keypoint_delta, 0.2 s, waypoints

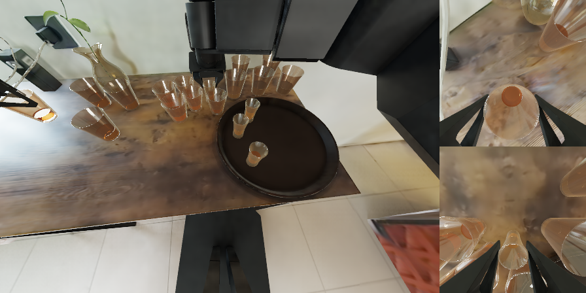R -38 262 408, -2 96 26, 100 0 9, 44. L -600 251 317, 22 91 36, 86 0 -51, 79. Base. Camera 327, 0 86 50, 100 0 0

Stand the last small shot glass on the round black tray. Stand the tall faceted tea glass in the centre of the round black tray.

R499496500543499501456500494 L496493499458505515527503472 B500500500
